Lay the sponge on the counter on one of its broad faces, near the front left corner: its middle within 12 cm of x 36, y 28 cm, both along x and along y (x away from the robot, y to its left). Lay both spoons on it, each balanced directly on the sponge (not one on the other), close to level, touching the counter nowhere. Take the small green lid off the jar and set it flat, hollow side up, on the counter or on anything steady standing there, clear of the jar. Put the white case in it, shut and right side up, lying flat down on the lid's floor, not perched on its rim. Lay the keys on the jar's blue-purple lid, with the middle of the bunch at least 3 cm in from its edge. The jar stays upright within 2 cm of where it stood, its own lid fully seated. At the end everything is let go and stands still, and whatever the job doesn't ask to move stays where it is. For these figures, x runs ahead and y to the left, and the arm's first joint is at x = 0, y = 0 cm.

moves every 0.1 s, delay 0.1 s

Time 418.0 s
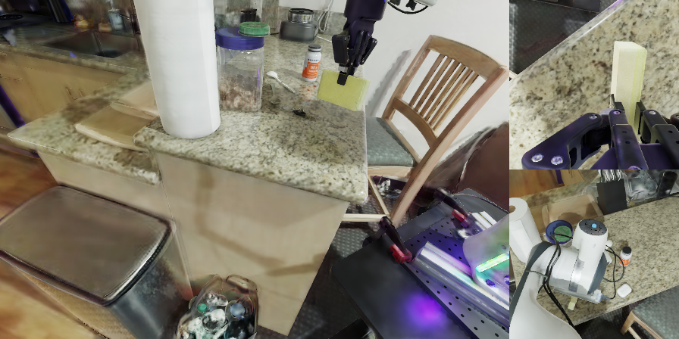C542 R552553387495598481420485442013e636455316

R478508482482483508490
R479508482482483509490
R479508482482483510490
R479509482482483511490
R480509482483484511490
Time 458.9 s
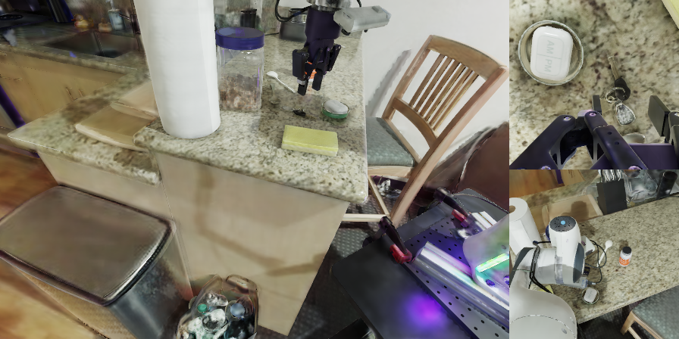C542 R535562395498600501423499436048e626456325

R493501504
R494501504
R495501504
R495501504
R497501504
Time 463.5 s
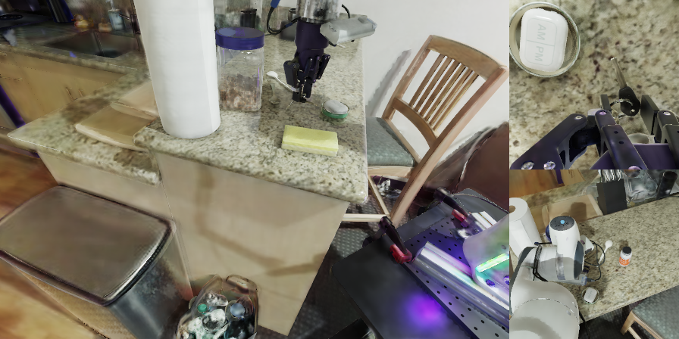C542 R532566398500600502423501436033e621457330

R502483496
R501487496
R500487497
R500490498
R501493499
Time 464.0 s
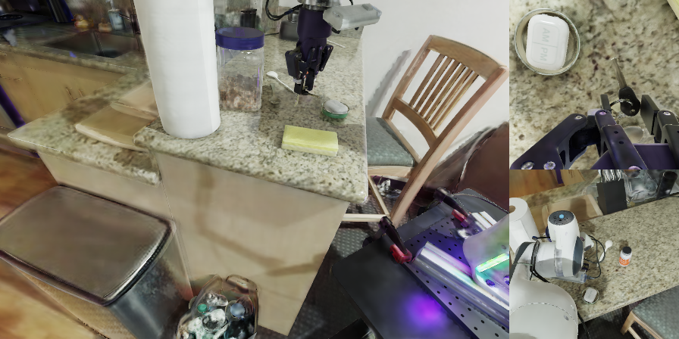C542 R532562397500600500423500436033e623457328

R502497500
hold
R501501501
hold
hold
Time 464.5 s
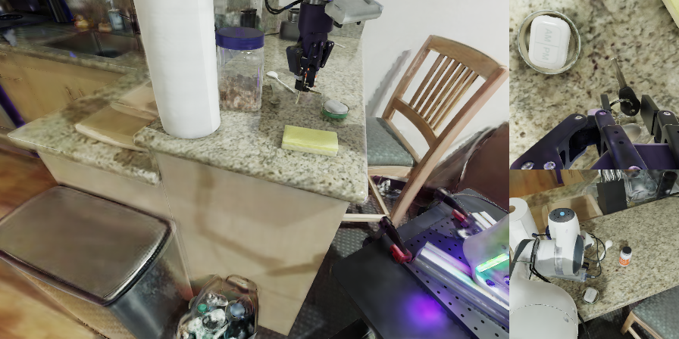C542 R532560397500600499423500436033e623457328

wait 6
R495491508501507500490
R491479517501515500490
R486469524500522500490
R482463529500526500490
R480462532500528499490
R479464533500528499490
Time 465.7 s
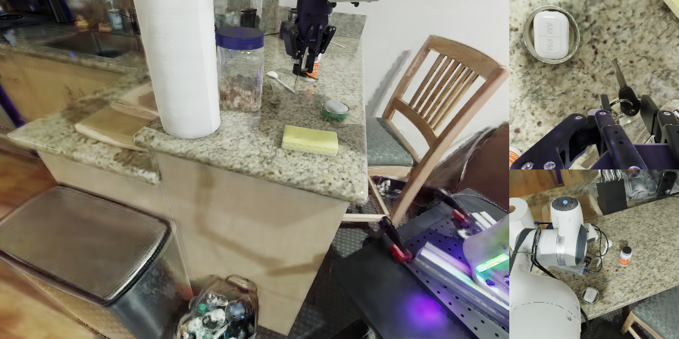C542 R530551402499600500413499450033e622457329

R478465534500529498490
R478466535500529498490
R477466535500529498490
R476466535500529498490
R474466534501529497490
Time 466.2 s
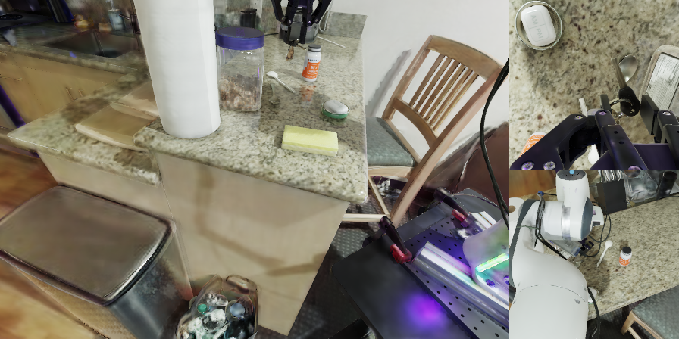C542 R524539411498600499403498477033e618459335

R471466533501529497490
R467467531501529497490
R464468529502529497490
R458471525502529496490
R454475521502529496490
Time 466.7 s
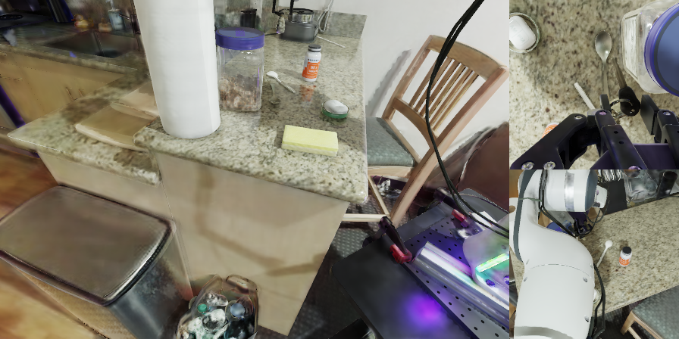C542 R515524420497600498401497513033e609466345

R448484515502530496490
R445494510503530497490
R446506504503529497490
R449514500504528497490
R463516495504521497490
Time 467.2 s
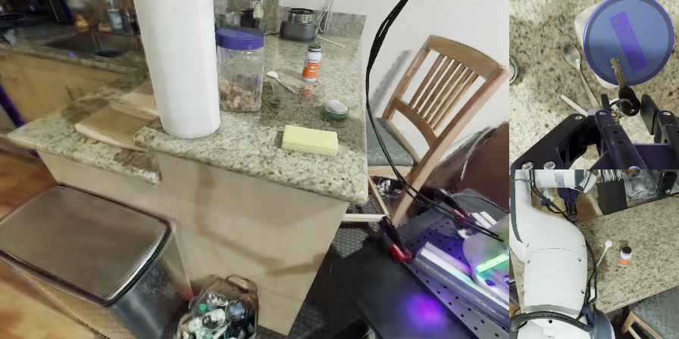C542 R499519421498600496410500544033e594478353

R476514491504514498490
R488510486504509498490
R494508483504507498490
R496513482504506498490
R498517481504505499490
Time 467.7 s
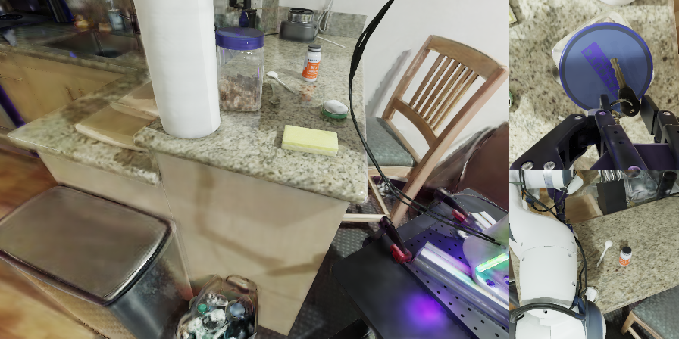C542 R491523416499600496415501553033e588483354

R500514486504505499490
R502514489504504499490
R503513492504504499490
R502513493504504499490
R501511494504504499490
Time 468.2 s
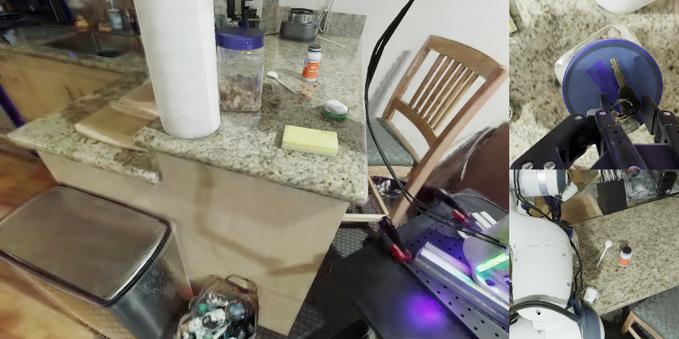C542 R491528412500600496416502554033e591479350

R501510496504504500490
R500510497504504500490
R500510498504504500490
R500511498504504500490
R500508499504504500490
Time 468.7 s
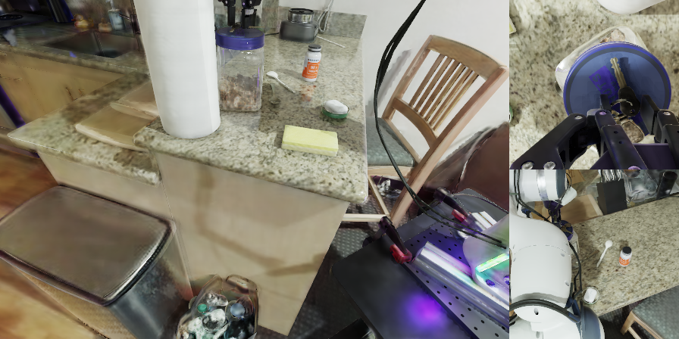C542 R491532411500600496416502554033e592477349

R500505499504505500490
R500503499504505500490
R500503499504504500490
R500503500504504500490
R500503500504504500490
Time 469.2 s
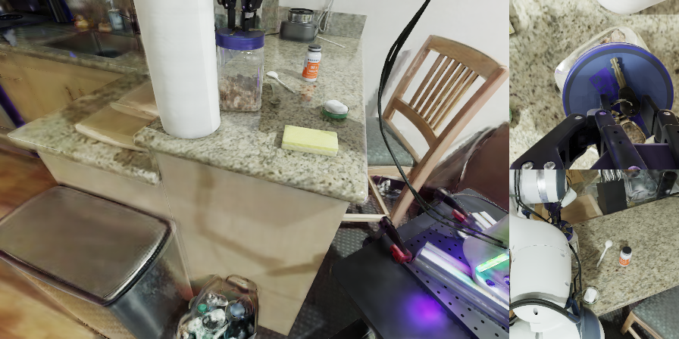C542 R491533411500600497416501554033e592477349

R500503500503503499490
R501502500503502499490
R501502500
R501502501
R501502501
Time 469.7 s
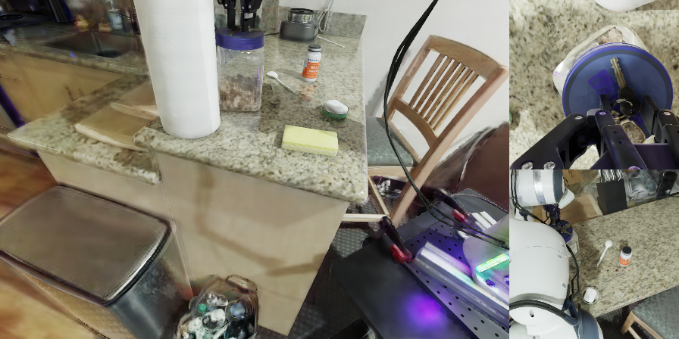C542 R491533410500600500418500557033e593475347

R500502501
R500502501
R500502501
R500502501499500499515
R500502500499500499515
R500502500499500499515
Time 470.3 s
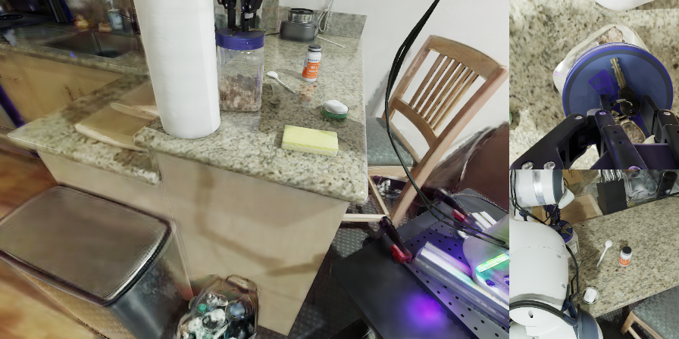C542 R491533410500600500418500557036e593475347

R499501500499500500509
R498497500
R498496500
R498496500
R498496500
R498496500
R499496500
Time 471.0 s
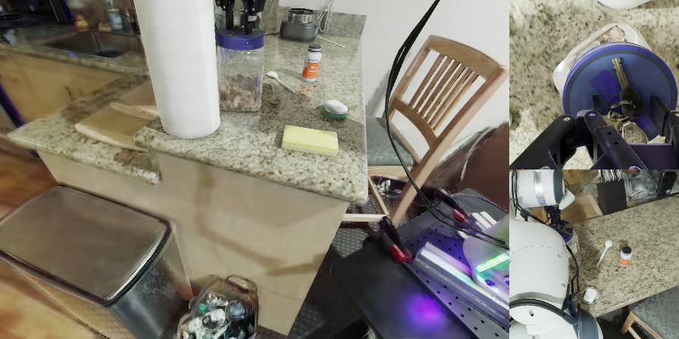C542 R491534411500600500418500557048e593475347

R499497500
R500481499500498500500
R500465500500497500500
R508459510502489501480
R516459520503481502480
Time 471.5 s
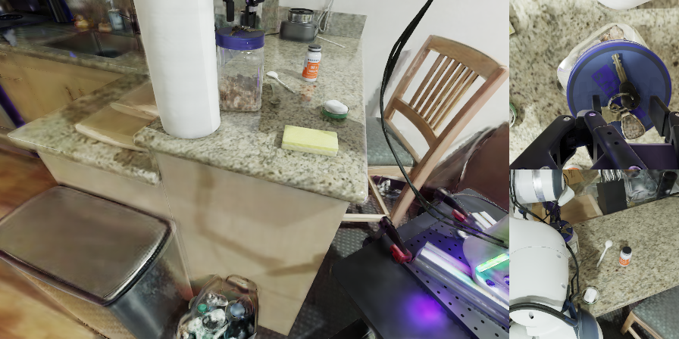C542 R492528410500600500418500557047e593475348

R525480530504477501483
R533498536505476500493
R532509532504479500500
R531519530505479500500
R531525527506478501500
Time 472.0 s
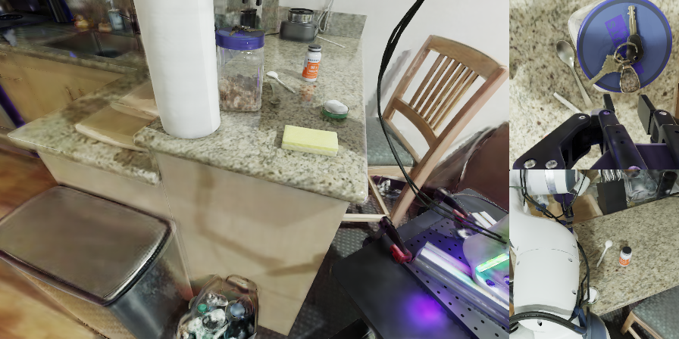C542 R499522421498600503407497536028e596474350

R529525522506479501500
R530528521506479500500
R531530521506478500500
R529528518506480500500
R529532519507479500500
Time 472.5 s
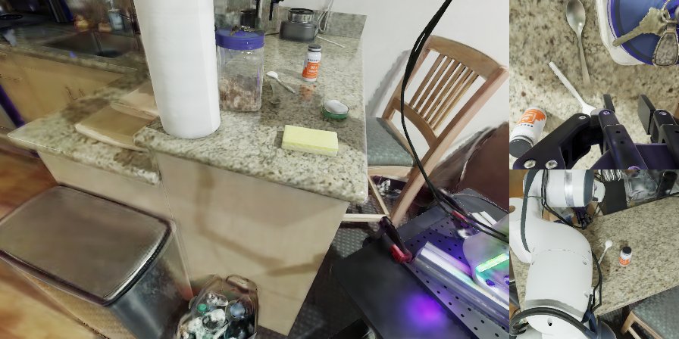C542 R507531431496600506401495513028e602471350

R529534519507478500500
R527532516507479500500
R527534515507479500500
R526536515508478500500
R524533513507480499500
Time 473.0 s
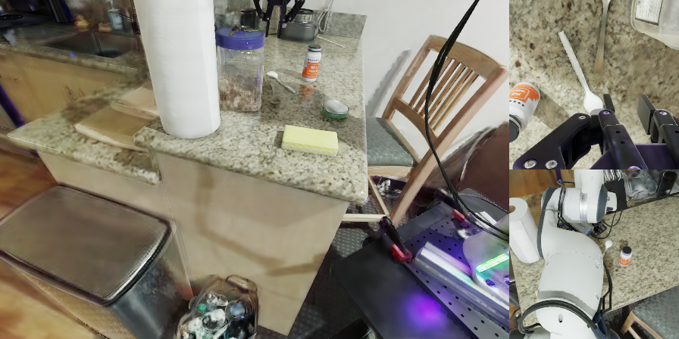C542 R513542439494599510400495493028e605470351

R523533511507481499500
R520529509507482499500
R517526507507484499500
R516522505506486500500
R513517503505488500500
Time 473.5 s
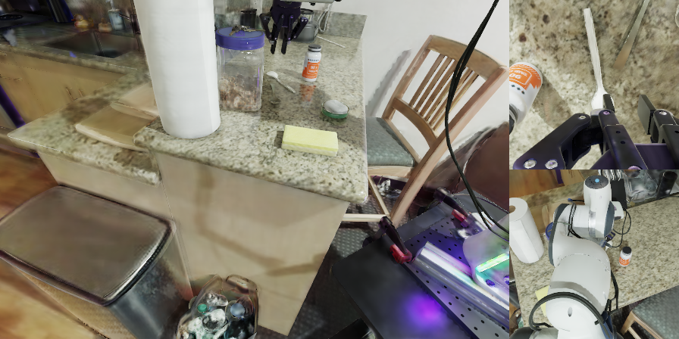C542 R519555445493599514404497471028e607469352

R512513503505489500500
R511511502504491500500
R510510502504491500500
R509510502504492500500
R509510502504492500500
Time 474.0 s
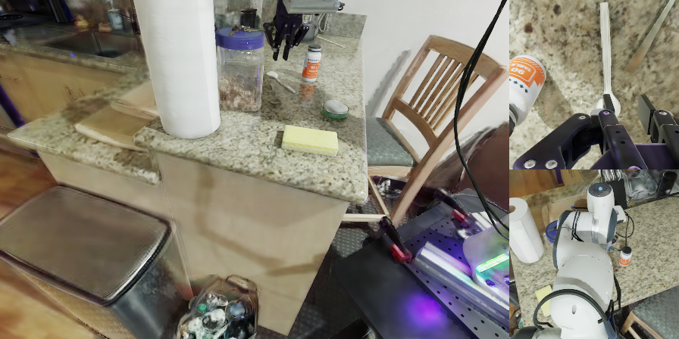C542 R521560447492599515407498463028e608469352

R508511502504492500500
R507509501504493500500
R506507501504494500500
R505505500504495500500
R505504500503496500500
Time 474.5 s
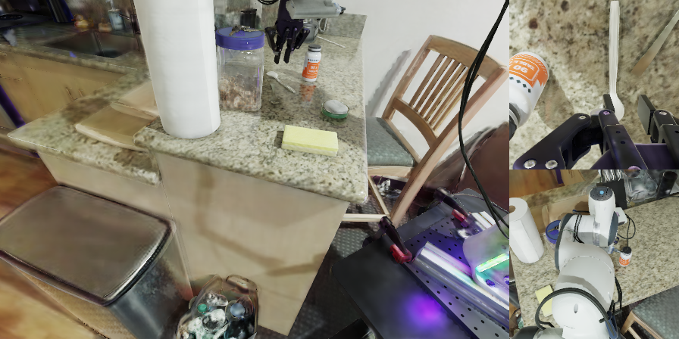C542 R522562448492598516409499460028e608469353

R504503499503496500500
R504503499503496501500
R504503499502497501500
R505501497
R504498497
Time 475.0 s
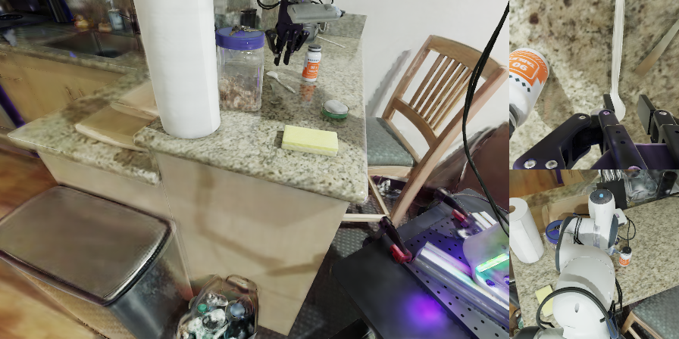C542 R522563448491598518410499457028e608469353

R503496497
R501496498
hold
hold
R499502501
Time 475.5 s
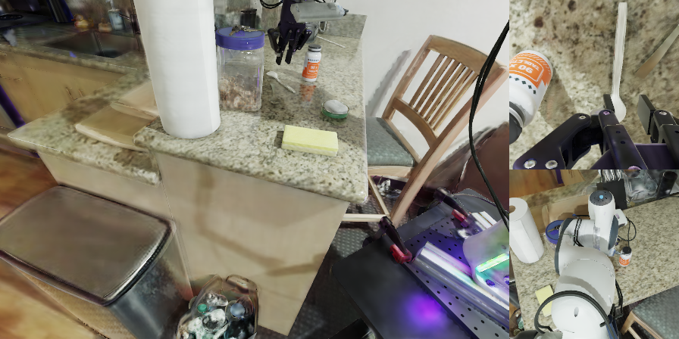C542 R524562447490598518410499456028e609468351

R499502501
R499502501
R499502501
R499501501
R498501501
R498501501
R498501501
R496515506
R494528511
R492535513
R493537514
R494529512
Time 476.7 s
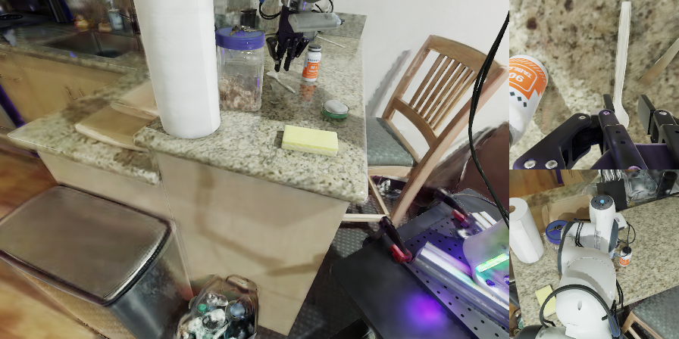C542 R523569448490598517410499456028e608470354

R495521511
R495511510
R496504509
R497500508
R497500508
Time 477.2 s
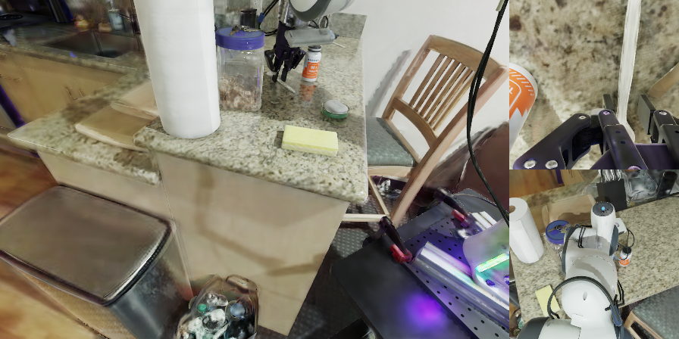C542 R522577450490598517410499456028e606473357

R497500507
R497500507
R497500507
R498500506
R498500505501501499472
R499500502501501499472
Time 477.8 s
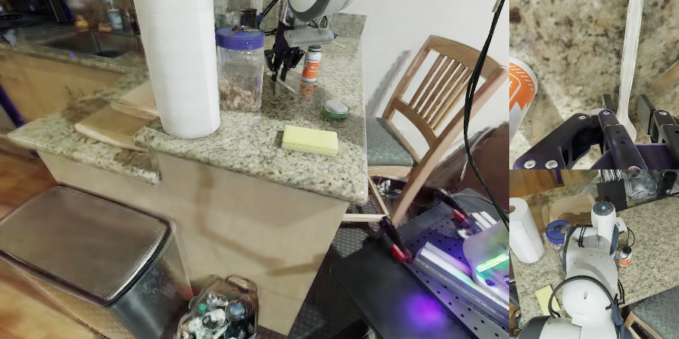C542 R522577451490598518410499456027e605474358

R499501500500501499475
R499501498500501500485
R499501497500501500488
R500501497500501500488
R501501498500501500488
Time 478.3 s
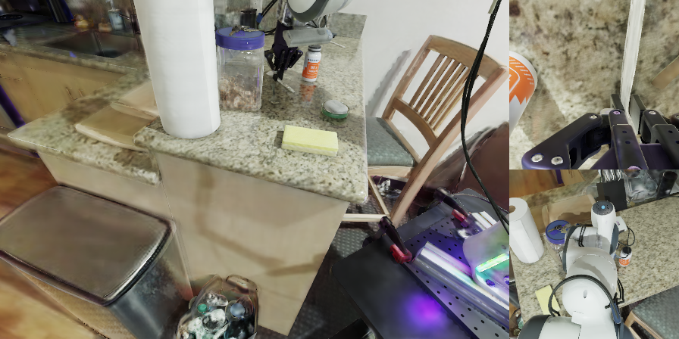C542 R521577452491598519410500456013e605474358

R501501498
R502501498
R502501498
R502501498
R503490496
R504480495
R505466492
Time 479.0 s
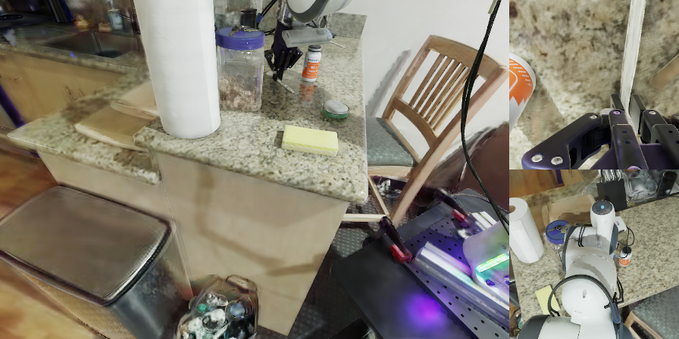C542 R521577452491598519410500457013e605474357

R507453489
R507459488
R507469489
R506483491
R505492492
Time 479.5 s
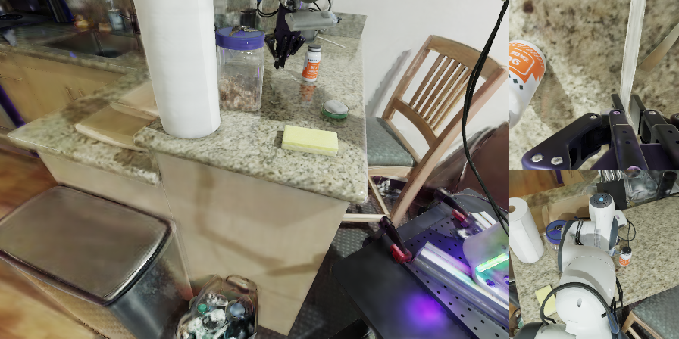C542 R521566451490597521410500457013e607471354

R505496493
R504495493
R504495494
R502494495
R501495496
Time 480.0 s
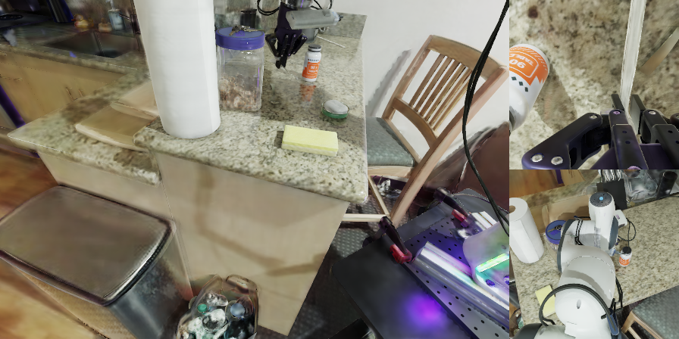C542 R522566450491598520410501457013e607470354

R500498496
R500500497
R500501498
hold
hold
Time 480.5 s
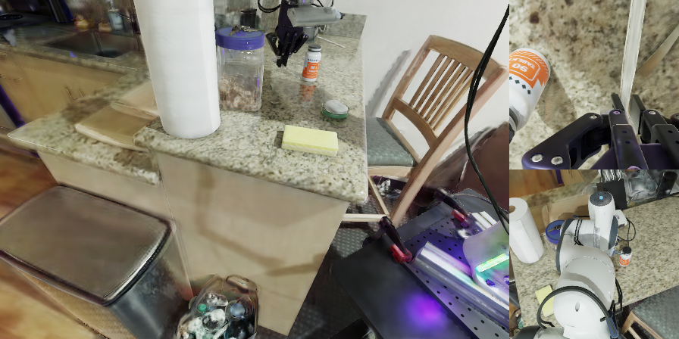C542 R523565449491598519410500457013e608469353

hold
R499500502
R499500502
R499500502
R499500502
hold
R502500487500494500490
R505499472499490499490
R508499459499487499490
R509497463500489500490
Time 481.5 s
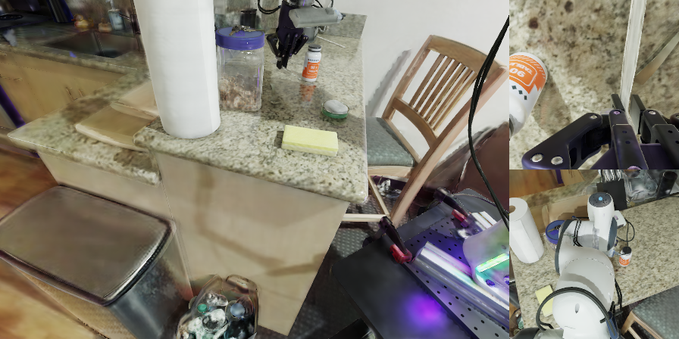C542 R523565445491598517412500452013e609468351

R511497460501489500490
R512497458501488501490
R512498453501486501490
R511499462501489501490
R511498461501489501490
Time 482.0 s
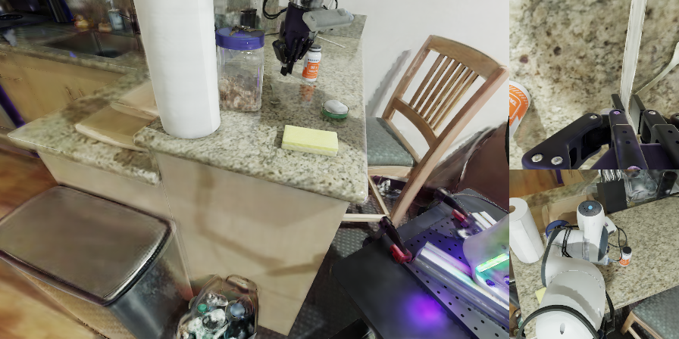C542 R525564430489598514421500439013e614463343

R510498460501488501490
R509498455501486501490
R507498464502489501490
R507497462502489502490
R506497460502488502490
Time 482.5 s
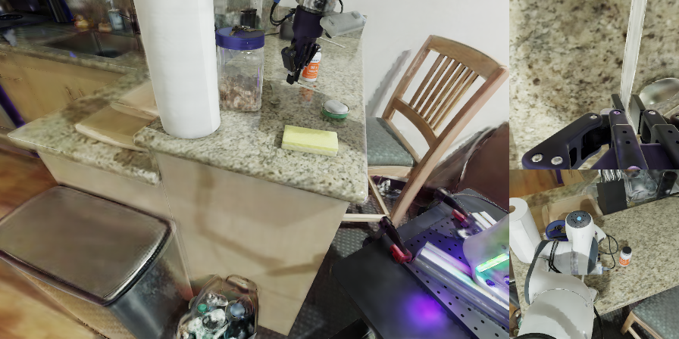C542 R528564415488599511431500428013e620459334

R505497454502486502490
R503497463502489502490
R503496461502488502490
R502495460502488502490
R502495455502486502490
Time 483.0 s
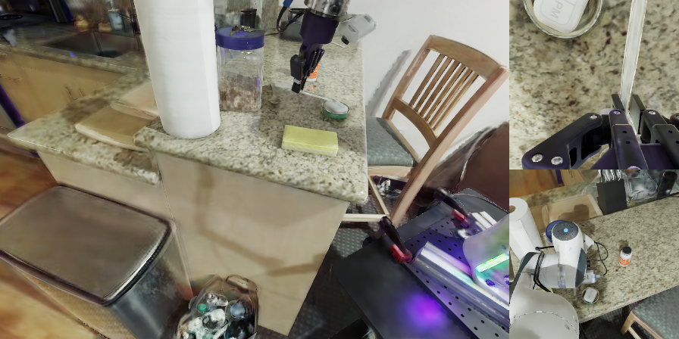C542 R529564401486599509442499419013e625456326

R501495464502489502490
R501495462502489503490
R501494461502488503490
R500494456501486503490
R500494464502489503490
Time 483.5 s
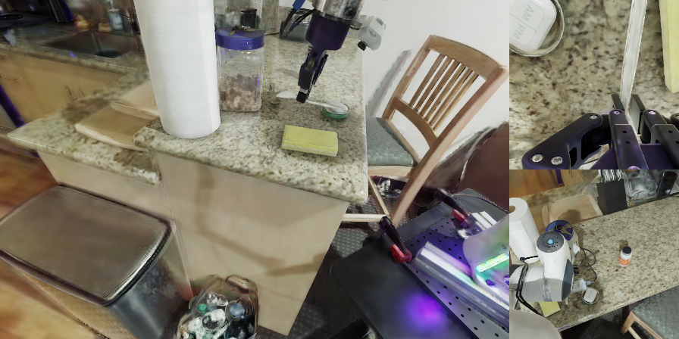C542 R530563384485599506457499410012e631455317

R500495463502489503490
R500496460502488503490
R499497456501486503490
R499497464501489503490
R499503470502491503490
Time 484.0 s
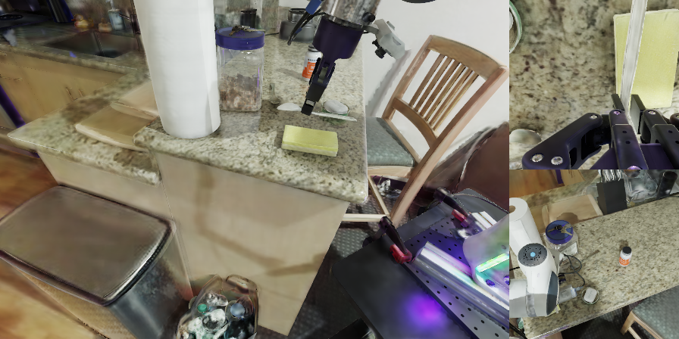C542 R530562369483598504472499404012e637455310

R500508476502493503490
R498512480501494503490
R497512483501495503490
R496510486501496503490
R496508491501497503490
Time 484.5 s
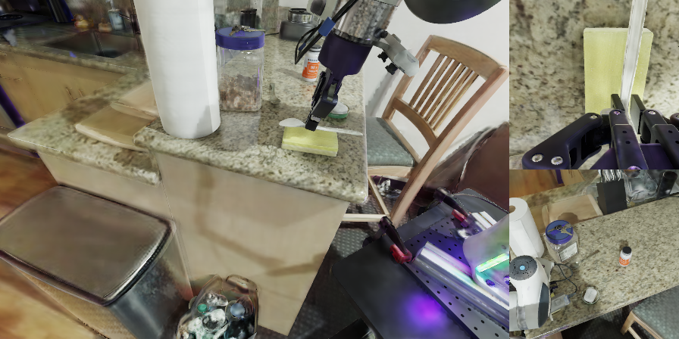C542 R531566360482598503480499402012e640455308

R495508495501498503490
R495507498501499503490
R494508499
R493509499
R492508499
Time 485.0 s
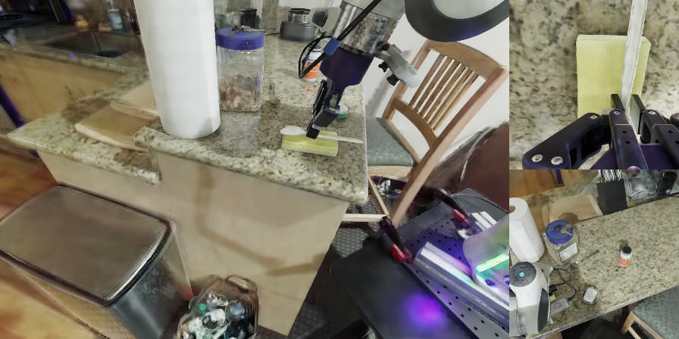C542 R532569358481598503482500402012e640455308

R492506499
R491504500
R491502500
R491501500
R491501499
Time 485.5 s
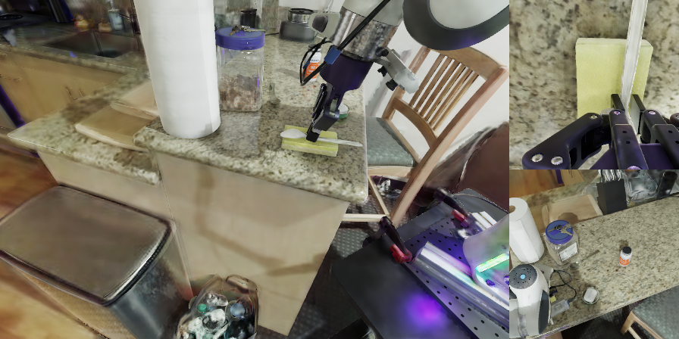C542 R533571358481598503482500402012e639455308

R491501499
R493501499
R495501500
R497500501
R498499502
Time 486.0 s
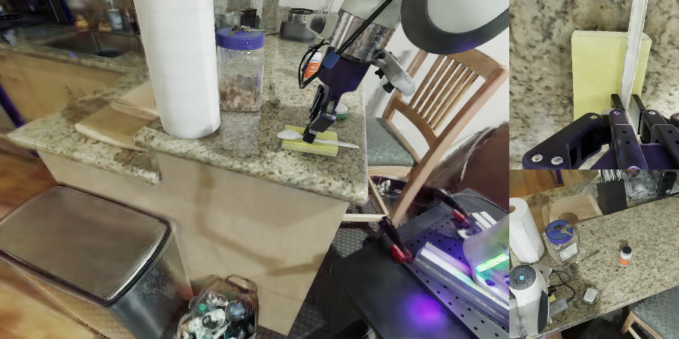C542 R531571358479598504482500402012e639455309

R499498501
R499498501
R499498500
R499498500
hold
hold
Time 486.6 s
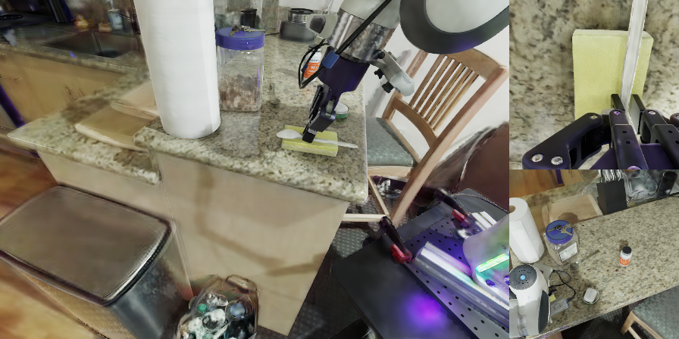C542 R530571358479598504482500402012e639455309

hold
hold
hold
R501500500500500499514
R501500500500500499510
R501500500500500499510
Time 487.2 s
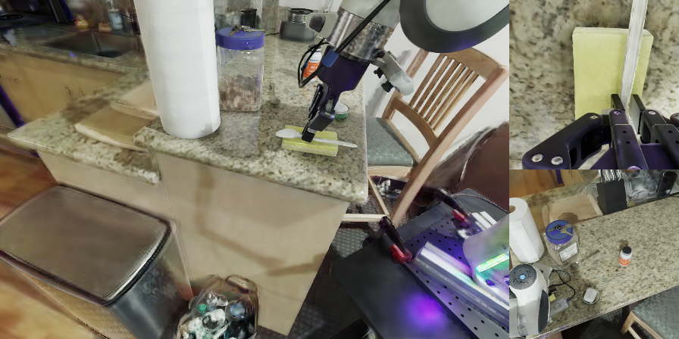C542 R530571358479598504482500402016e639455309

hold
hold
hold
hold
hold
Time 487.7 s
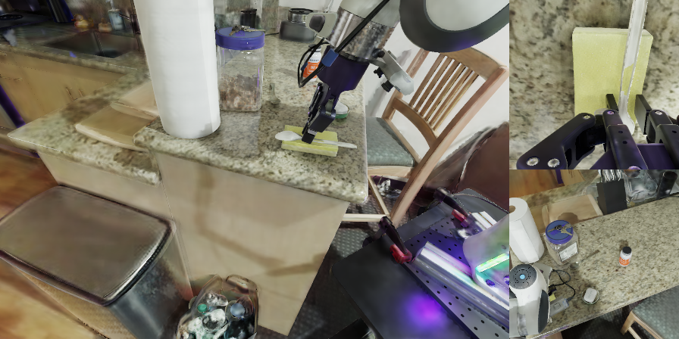C542 R530571358479598503482500402022e639455309

hold
hold
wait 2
R504484501499501500500
R507467500499503499500
R510458512495510499506
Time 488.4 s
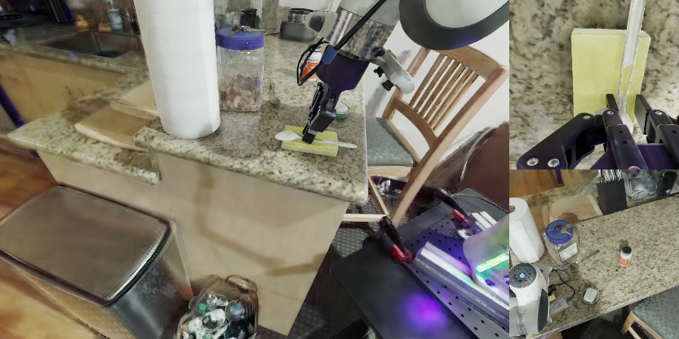C542 R530570358480598502482499402022e639455309

R512455524492517499506
R512466537490522498505
R509479544488524497500
R504491534490519498500
R499499534489519497500
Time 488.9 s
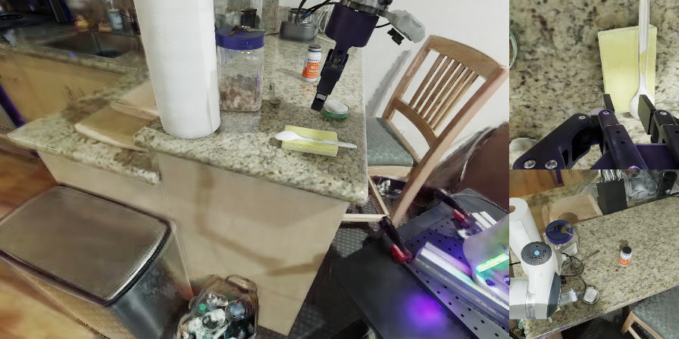C542 R535557369483599497464492407028e641455309

R496504535488521497500
R494504529490518497500
R493503534489519497500
R492503537488520496500
R492501530490517497500
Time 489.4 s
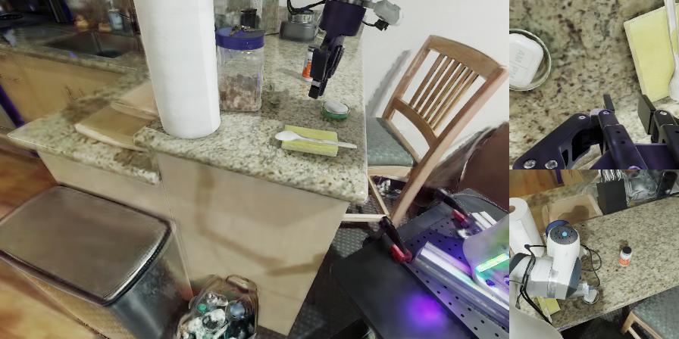C542 R536557382487599490445485418028e634455317

R490502534490519496500
R488503537489521495500
R489502530491518496500
R488502535490519495500
R487503538490520494500
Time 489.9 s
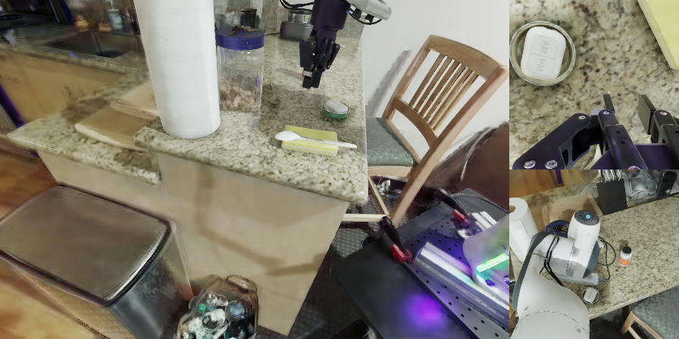C542 R535558395490598482429480433028e625457328

R487501531491517495500
R486502536491518494500
R485503539490520493500
R486502533492517494500
R483503537492518493500
